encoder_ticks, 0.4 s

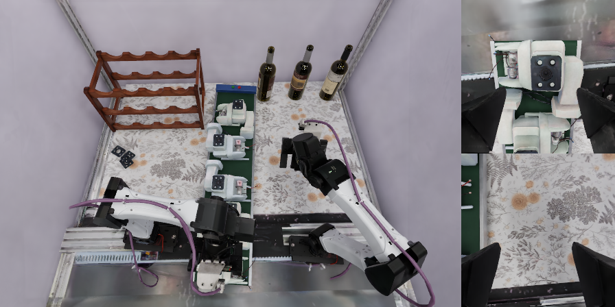R joints 32 59 58 -45 23 23, 258 -205 217, 76 0 -65, 1 -100 0, 87. L joints -95 89 84 -83 34 84, -88 41 194, -55 0 -83, 0 100 0, 87. Camera -166 -5 987, 48 4 -88, 7 -100 0
2411,2722,2709,1537,2315,2304,87,971,3063,3009,1107,2440,3004,87

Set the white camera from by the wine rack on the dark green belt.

2411,2722,2709,1537,2315,2304,87,969,3038,3075,1013,2446,3001,87
